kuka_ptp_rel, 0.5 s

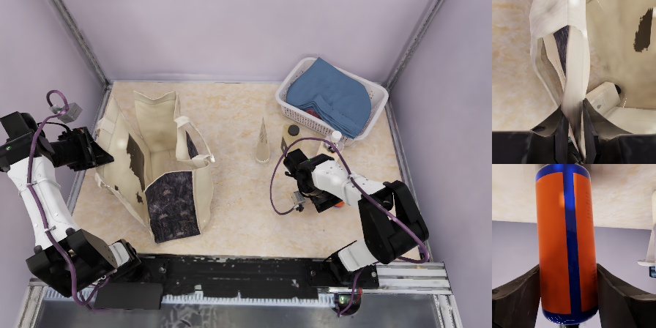R joints 29 85 47 -57 38 -78, 242 -323 100, 22 -57 -79, 94 33 2, 54. L joints 35 69 75 -70 42 20, 247 348 257, 64 -37 -68, -7 -90 42, 13. Camera -159 -41 965, 48 2 -88, 2 -100 -1

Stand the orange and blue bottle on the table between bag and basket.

R: PTP_REL {A1 0.04, A2 0.06, A3 0.16, A4 -0.20, A5 -0.15, A6 -0.08}
R: GRIP(15.8)
L: GRIP(0.0)
